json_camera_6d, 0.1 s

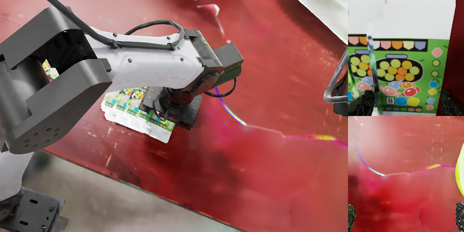R 270 -20 477, 0 -11 99, 95 31 3, 94. L -21 -4 737, -23 30 93, 91 39 10, 64. Camera 705, 15 -34 -93
{"right": {"position": [0.270, -0.020, 0.477], "rotation": [0.312, -0.944, -0.105, 0.950, 0.311, 0.031], "gripper": 0.094}, "left": {"position": [-0.021, -0.004, 0.737], "rotation": [0.335, -0.869, 0.363, 0.915, 0.392, 0.096], "gripper": 0.064}}

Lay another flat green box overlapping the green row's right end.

{"right": {"position": [0.270, -0.020, 0.477], "rotation": [0.313, -0.944, -0.104, 0.950, 0.311, 0.031], "gripper": 0.094}, "left": {"position": [-0.024, -0.004, 0.731], "rotation": [0.325, -0.865, 0.381, 0.915, 0.390, 0.106], "gripper": 0.075}}
